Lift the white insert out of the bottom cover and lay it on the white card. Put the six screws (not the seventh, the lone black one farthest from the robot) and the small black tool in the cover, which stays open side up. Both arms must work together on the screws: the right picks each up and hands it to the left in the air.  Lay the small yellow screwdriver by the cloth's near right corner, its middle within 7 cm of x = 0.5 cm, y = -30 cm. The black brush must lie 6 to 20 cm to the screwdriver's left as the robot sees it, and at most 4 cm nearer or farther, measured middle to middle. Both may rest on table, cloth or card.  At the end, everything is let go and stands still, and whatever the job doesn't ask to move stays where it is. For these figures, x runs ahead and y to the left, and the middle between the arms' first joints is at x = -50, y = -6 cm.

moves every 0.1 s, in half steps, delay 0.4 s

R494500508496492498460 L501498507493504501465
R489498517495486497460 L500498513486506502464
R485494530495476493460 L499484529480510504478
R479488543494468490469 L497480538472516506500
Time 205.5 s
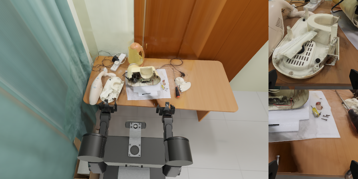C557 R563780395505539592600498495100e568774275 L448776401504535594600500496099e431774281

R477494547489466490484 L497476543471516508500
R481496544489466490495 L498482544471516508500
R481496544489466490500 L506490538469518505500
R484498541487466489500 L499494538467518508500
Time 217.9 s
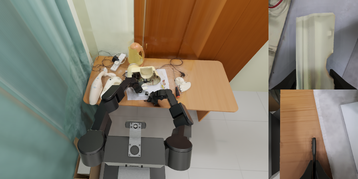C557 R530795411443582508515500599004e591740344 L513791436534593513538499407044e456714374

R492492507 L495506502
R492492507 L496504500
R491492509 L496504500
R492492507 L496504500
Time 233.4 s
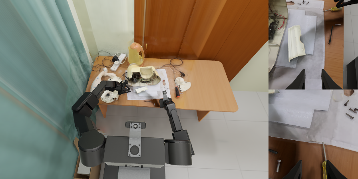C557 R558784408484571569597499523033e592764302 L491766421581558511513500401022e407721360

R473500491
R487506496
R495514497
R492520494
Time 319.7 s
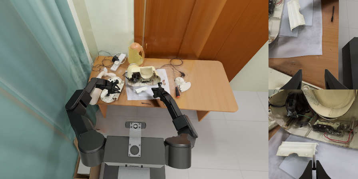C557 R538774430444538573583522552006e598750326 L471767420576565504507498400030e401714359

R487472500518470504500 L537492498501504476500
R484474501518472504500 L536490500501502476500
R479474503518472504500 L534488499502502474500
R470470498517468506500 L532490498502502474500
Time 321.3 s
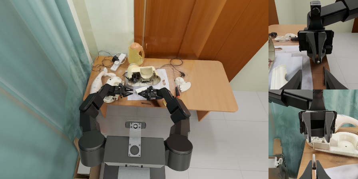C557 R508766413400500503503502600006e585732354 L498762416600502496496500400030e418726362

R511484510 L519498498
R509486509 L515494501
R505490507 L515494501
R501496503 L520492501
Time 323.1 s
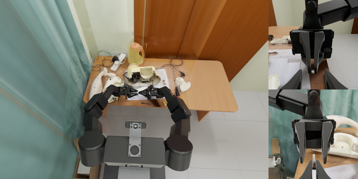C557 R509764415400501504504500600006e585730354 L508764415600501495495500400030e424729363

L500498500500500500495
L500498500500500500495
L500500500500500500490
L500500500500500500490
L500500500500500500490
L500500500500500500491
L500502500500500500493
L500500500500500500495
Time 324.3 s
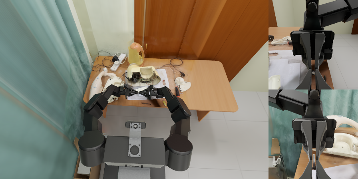C557 R509764415400501504504500600006e585730354 L508763415600501495495500400004e424729363

L501500498500500500505
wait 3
R500500500500500500525
R500500500500500500525
R500500500500500500516
hold
hold
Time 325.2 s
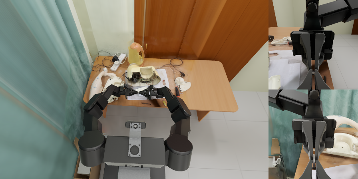C557 R509764415400500504504500600010e585730354 L508763415600501495495500400003e424729363

hold
hold
R523500498 L479498503
R546500498 L458498504
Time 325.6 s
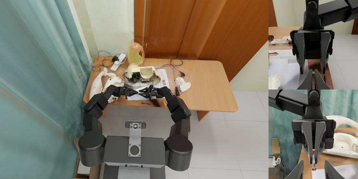C557 R509764415400500504504500600029e586730354 L508764415600501495495500400003e423729363

R572508504497508492500 L438504507501498512500
R577504511492516489500 L419512516499494524500
R569496509494518495500 L420504517501494521500
R566506506490522493500 L437498518501494525500
R566518501486526488500 L448494519502496532500
R549512500492518494500 L460484518504496520500
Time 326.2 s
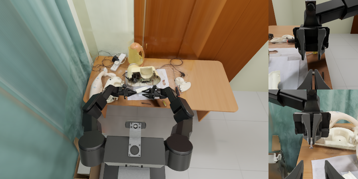C557 R518765415400504508508502600029e591729352 L503765414600504495495499400003e421728362

R553506502492518494500 L456484521504494520500
R557506510488526488500 L452498516503494530500
R545508500493518492500 L457492515503496521500
R554514495491518491500 L455488518503496521500
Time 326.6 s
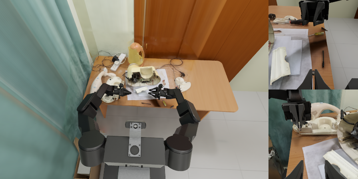C557 R532766418403513523524508597029e600731344 L493767416597522498498497400003e413726361

R555512505487524489500 L453498519500494531500
R566508501488528488500 L444498519503494535500
R579512503486530484500 L438502516502494537500
R569508501486528484500 L440504513501496538500e473454505
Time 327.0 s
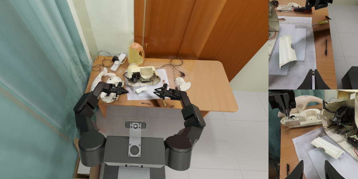C557 R543767421409522536539512591029e607732337 L487768418593537500502496400003e409723360

R563504504487528487500 L444504515501496538500e479454507
R564504502488528488500 L441500516501496538500
R568510502487528487500 L441502516499494538500
R568508502487528487500 L439504515499494538500
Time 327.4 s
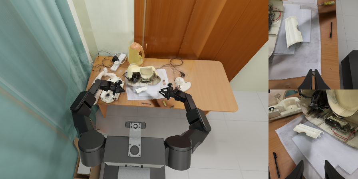C557 R557770423422536551559516579029e613732330 L479769421582558503506496400003e406718360

R567506504487530487500 L439504515501494538500
R561506503488526488500 L429510514501496530500
R555506502488524488500 L417516510501498521500
R543506503491518491500 L420520512500494518500
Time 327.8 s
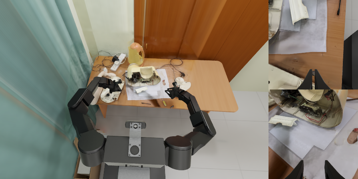C557 R571772426440550562577515562029e618730324 L470770423564577505510497401003e404712361

R547504503491520491500 L438512512499492511500
R566510506488528488500 L462502508501496507500
R547500505493516492500 L474498507502496505500
R546498507493516492500 L477498506502496505500
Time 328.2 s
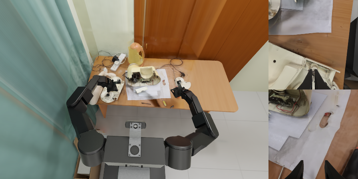C557 R584773428458561567589512545029e621729321 L462772424551586505511500401003e403708362

R564504511490526488500 L478498505
R547494514495518491500 L476500504
R542502514495516493500 L480498504
R547514512493518492500 L489498504
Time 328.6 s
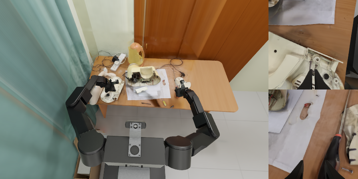C557 R594776428472569567595508531029e621728321 L458774425549587506512500401003e402708362

R547518512493518492500 L495500502
R522516511496510496500
R500520509
R493524505
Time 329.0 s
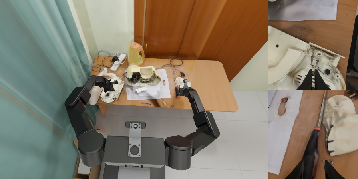C557 R604777429487574566598503517029e621727322 L456773425547588507514500401003e401707361

R493526505
R492524503
R490524502
R490524502
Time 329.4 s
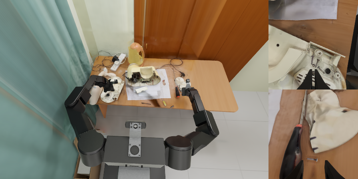C557 R610780430494576564599500510029e621727323 L456773425547588507514500401003e401707361

R491526500
R491526500
R492520498
R491516500
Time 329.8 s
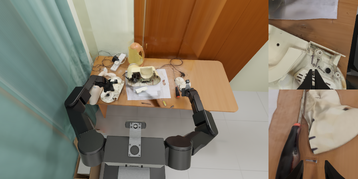C557 R610783431494576565600499510029e620728324 L455773425547588507514500401003e401707361

R488510501
R489510499
R489510499
R488508501
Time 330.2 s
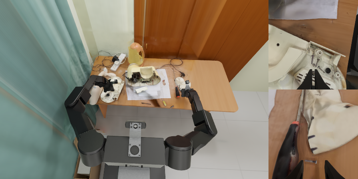C557 R611785431494576565600500510029e619729325 L455773425547588507514500401003e401707361

R491506500
R496506500
hold
hold
hold
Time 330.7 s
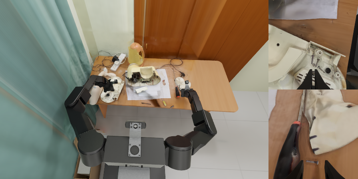C557 R610785431494576565599500510029e619729325 L455773426547588507514500401003e401707361

hold
R499506502496502500505 L500514500
R502510505494504499505 L499526502
R502516510 L502546501
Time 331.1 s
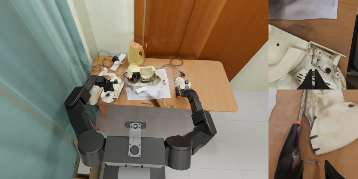C557 R609786431493576564599500510029e618729325 L455773426547588507514500401003e401707361

R505508513498502499500 L504556500
R508504511 L518554491495502497500
R505504507 L526548488495502497500
R503502508 L521540493
R501502507 L518540491
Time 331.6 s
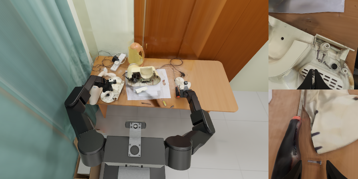C557 R609790431494579562600500509033e617730327 L452777428546588510515503401003e402707362

R501498507 L518536491
R502496505 L521532490
R502494505 L521526493
R502498505 L522522491
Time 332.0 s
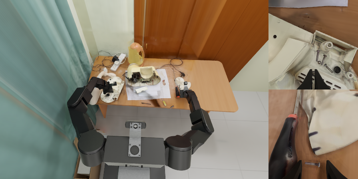C557 R610792432495579561600500509033e616730328 L452783427546588509514502401003e404710362

R502504505 L521518490
R500508504 L521516490
R502502505 L521516490
R502498505 L521516490
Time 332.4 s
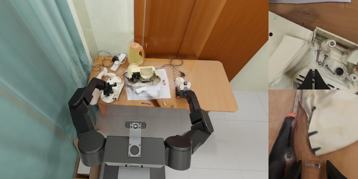C557 R610793432495579561600500508033e615730329 L452786427546588509515502401003e405711363

R502494505 L521514490
R500494504 L517512493
R500494504 L510504498
R500494504
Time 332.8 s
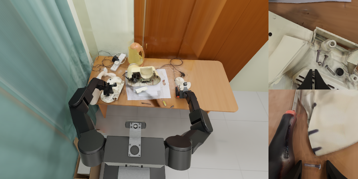C557 R610795432495579561600500509033e615731329 L452787427546588509515502401003e406711363

R500494504
R500494504
R501496503
hold
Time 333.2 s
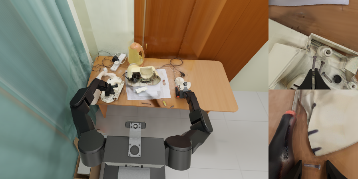C557 R610795432495579561600500509033e615731329 L454788426547588507514501401003e407712363

hold
hold
R501498498
R501508498
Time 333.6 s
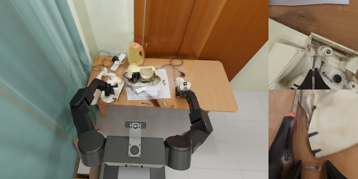C557 R610794432495579561600500509033e614731329 L454788426547588507514501401003e407712363

R501518498
R502520496497502501495
R500514496497502501495
R498512495497500501493
R499512493497500501493
R501512494497502501493
R501512494497502501493
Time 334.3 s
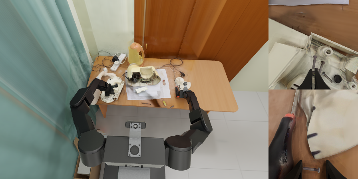C557 R610795433495578562600500509031e614731330 L454788426547588507514501401003e407712363

R499512493497500501493
R500510496498500499495
R502508496498500499495
R500498496498500499507
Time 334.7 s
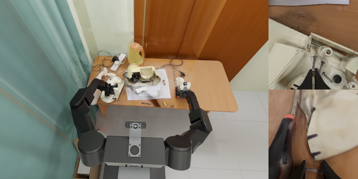C557 R610795433495578562600500508022e614731330 L454788426547588507514501401003e407712363

R500486496
R499472488500506500500
R503460479500512500500
R502466463504522502500
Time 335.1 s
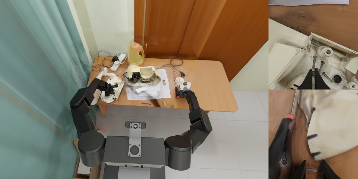C557 R610795433495578562600500508022e614731330 L454788426547588507514501401003e407712363

R505476453506530501500
R494488444504530502500
R490490444504530502500
R493480450506532501500
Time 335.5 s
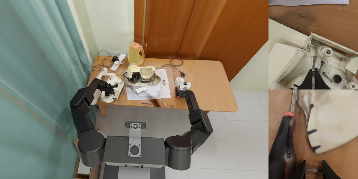C557 R610792430501580560600499499022e615732327 L454788426547588507514501401003e407712363

R493480454504530500500
R491484473504516500500
R486490480505512503500
R492492476504516502500
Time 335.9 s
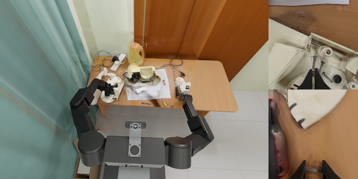C557 R612793420517580558596499473022e616738318 L454788426547588507514501401003e407712363

R494496472502516501500
R493494479504512502500
R492490489504506502500
R496498494
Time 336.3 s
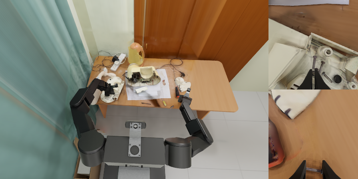C557 R612791413527579555591499458022e615741315 L454788426547588507514501401003e407712363

R497504496
R498510495502502501500
R503512495e489516490
R503510495
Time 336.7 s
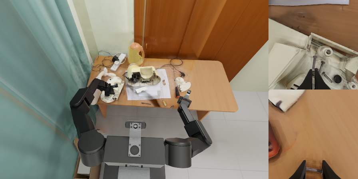C557 R611792410531579553587499451022e614743313 L454788426547588507514501401003e407712363

R506508492
R508502493
R508496497
R508496497
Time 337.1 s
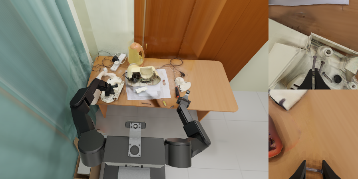C557 R610793410531579554587499451022e613745313 L454788426547588507514501401003e407712363

R506498496
R504498497
hold
hold
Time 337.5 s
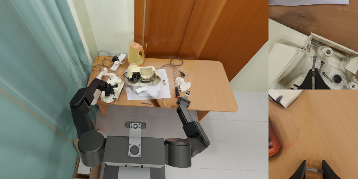C557 R610794409531579553587500450022e612746312 L454788426547588507514501401003e407712363

hold
R503498499500502500514
R503500499500502500512
R500500500500500500508
hold
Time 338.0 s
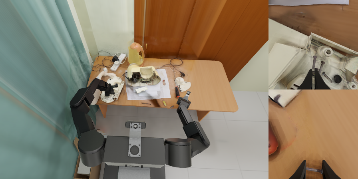C557 R610794409531579553587500450022e612746312 L454788426547588507514501401003e407712363

hold
hold
hold
hold
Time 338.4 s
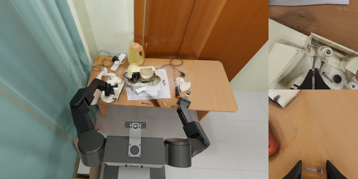C557 R610794409531579553586500450033e613746312 L454788426547588507514501401003e407712363

R500490500500496500500
R500480500502490501500
R504476500503476499500
R505480498504466500500
R512486495504464500500
R512488495503464499500
R511488496504464497500
R513492497505466498500
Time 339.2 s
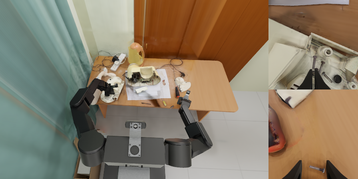C557 R609792409523579557592501461033e616743310 L454788426547588507514501401003e407712363

R515500492501466498500
R518504491499466497500
R519502494501466498500
R517500497501466498500
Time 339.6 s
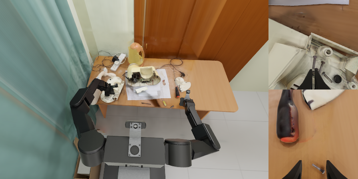C557 R608788410505576565599503490033e622737305 L454788426547588507514501401003e407712363

R520490505504466497500
R520486510505466498500
R523490507504468497500
R524494505502468496500
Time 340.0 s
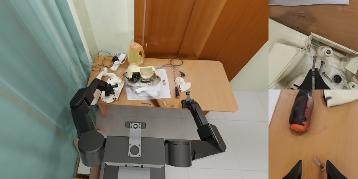C557 R608790407485575564598503518033e627731303 L454788426547588507514501401003e407712363

R523492507504468497500
R524490510504468497500
R522492509504468497500
R517492511503468499500
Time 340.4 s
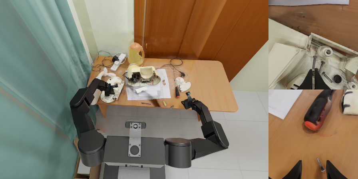C557 R607789406467573560589503546033e629725307 L454788426547588507514501401003e407712363

R505494512502468501500
R502492514504468502500
R504490515502482501500
R505492516
